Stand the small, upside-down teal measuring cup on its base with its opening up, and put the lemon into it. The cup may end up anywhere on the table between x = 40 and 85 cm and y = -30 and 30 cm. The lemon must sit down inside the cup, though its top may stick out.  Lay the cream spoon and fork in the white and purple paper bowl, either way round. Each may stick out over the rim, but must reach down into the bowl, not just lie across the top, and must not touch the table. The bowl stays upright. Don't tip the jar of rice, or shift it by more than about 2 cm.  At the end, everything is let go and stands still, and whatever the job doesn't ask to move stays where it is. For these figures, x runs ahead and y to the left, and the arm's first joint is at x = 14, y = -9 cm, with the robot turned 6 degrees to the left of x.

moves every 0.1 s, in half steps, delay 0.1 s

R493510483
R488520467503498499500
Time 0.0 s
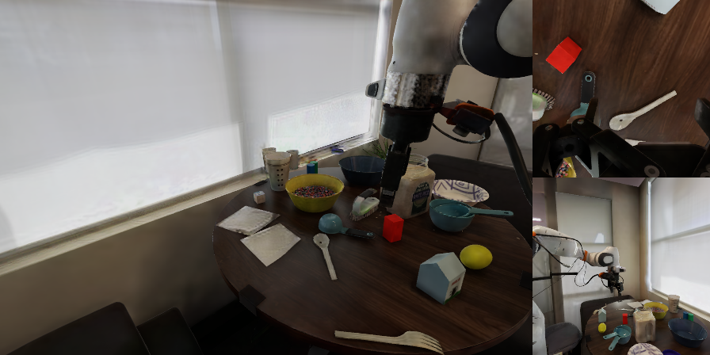C523 R553564359492600503449498414089e664485299

R475538435503492497489
R462552410501488496489
R454564390499478496466
R449572380497472495475
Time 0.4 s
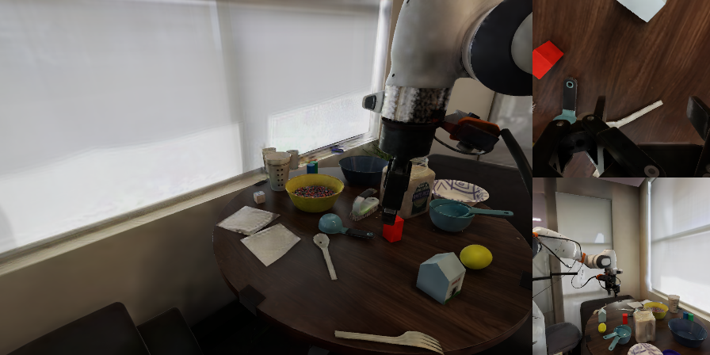C523 R549570348495600503456500410077e662485299

R449576378498466493460
R448576376496462492467
R453570388496466494472
R457566402497470495481
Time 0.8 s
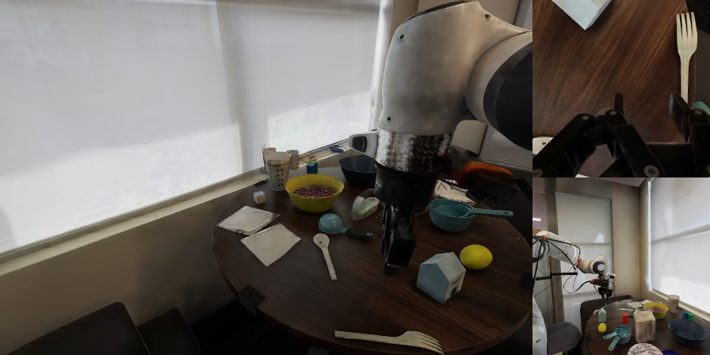C523 R542581329499600501472501404038e657485300

R465552427497478497491
R473542447498486499500
R482524473500492500500
R487510487
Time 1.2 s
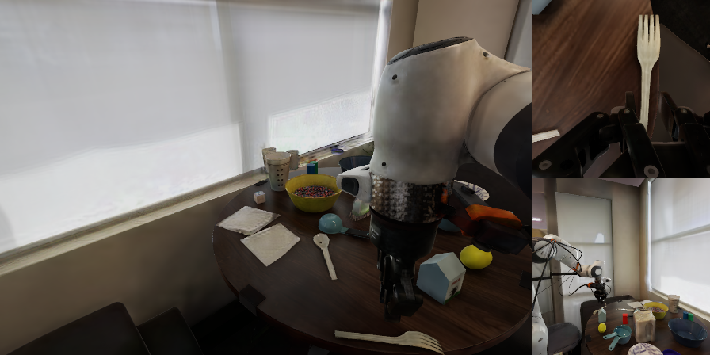C523 R539588319501600499480500402029e652486302

R492502498
R494498500
R494498500
R494498500
R494498500
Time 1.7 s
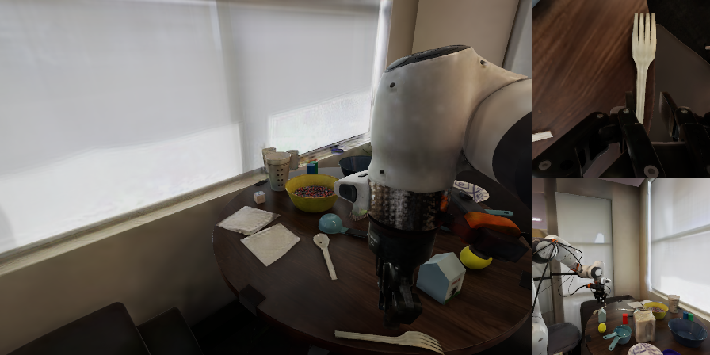C523 R538589318501600499481499402029e651486302

R496498501
hold
hold
hold
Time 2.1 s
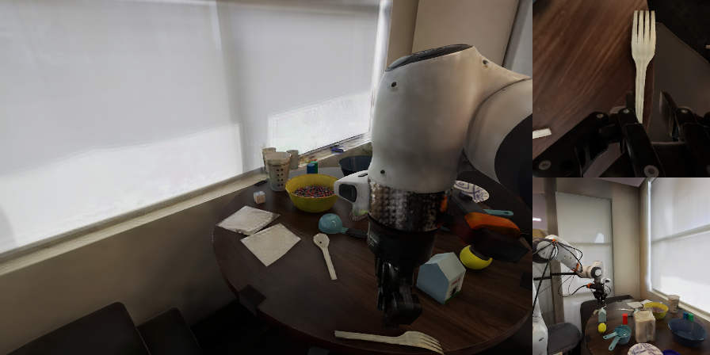C523 R538589318500600500481500402029e651486302

hold
R497512501
R497526501
R499542504
R501552503
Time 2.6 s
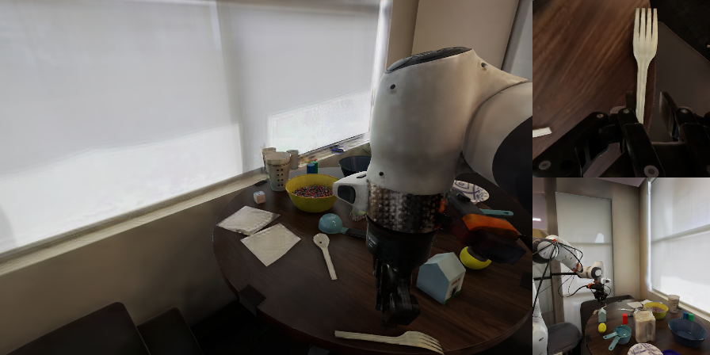C523 R537590318500600500482500402029e651486302

R504550501
R506542502
R508526502
R508514501
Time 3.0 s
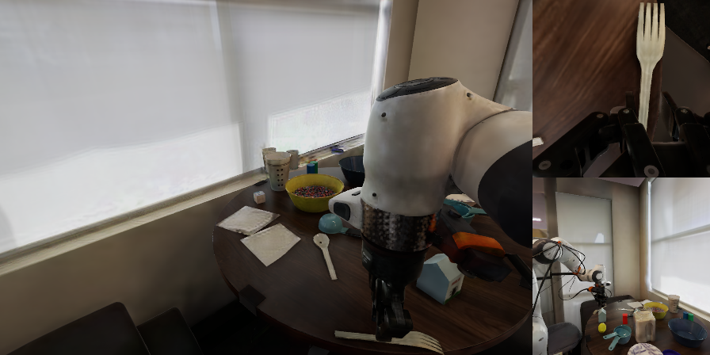C523 R537597318501600500482500402029e647486304

R508508501
R508504501
R508504501
R508504501
R508504501
